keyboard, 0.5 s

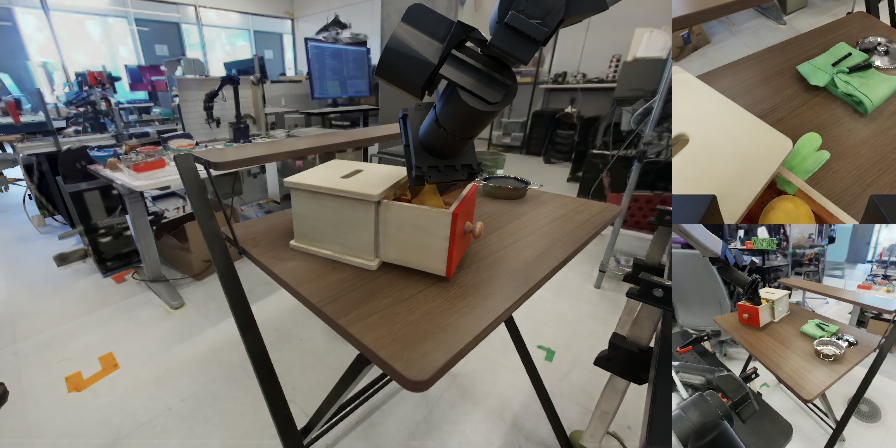R 120 148 444, -7 58 81, 100 0 9, 29. Camera 234, -1 39 92, 100 3 0

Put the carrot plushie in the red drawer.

> z13
